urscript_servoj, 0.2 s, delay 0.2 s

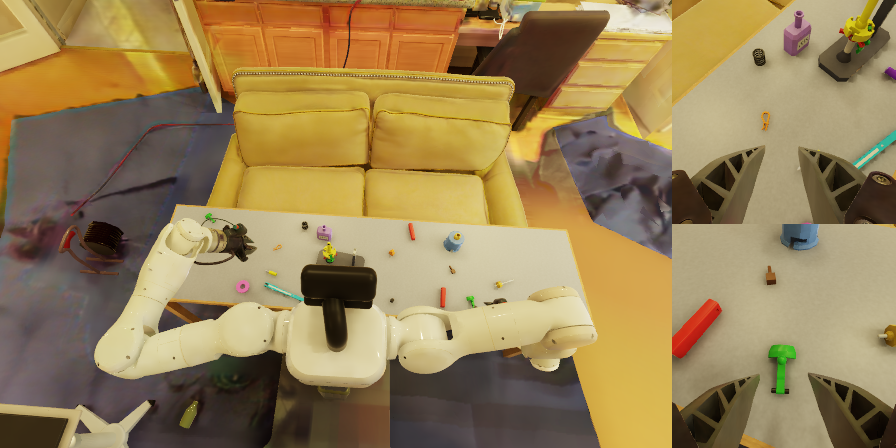R joints -109 26 17 -96 94 -46 23, 208 -519 262, 62 22 -75, 34 -94 0, 37. L joints -10 18 17 -115 -41 31 -56, 345 320 394, 34 -45 -83, -80 -60 0, 27. Camera -164 -8 1500, 49 3 -87, 6 -100 0
servoj([-1.9052, 0.4457, 0.2929, -1.6765, 1.6444, -0.8082, 0.4033]) # right
rq_move(145) # right
servoj([-0.1785, 0.3136, 0.2896, -2.0022, -0.7078, 0.5474, -0.9759]) # left
rq_move(174) # left

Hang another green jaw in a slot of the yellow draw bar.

servoj([-1.8558, 0.4183, 0.2735, -1.6624, 1.6121, -0.7798, 0.3920]) # right
rq_move(140) # right
rq_move(173) # left
